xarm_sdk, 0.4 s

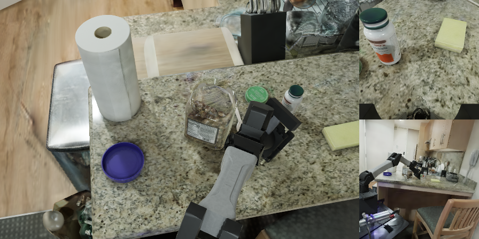R 664 37 13, 75 -32 -57, -39 -92 1, 38. Camera 144 6 817, 47 30 -83, 55 -83 1
arm.set_servo_cartesian([664.2, 37.2, 13.4, 178.9, -55.0, -21.8])
arm.set_gripper_position(442)

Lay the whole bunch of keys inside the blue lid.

arm.set_servo_cartesian([665.1, 37.3, 20.1, 179.4, -55.5, -22.5])
arm.set_gripper_position(440)
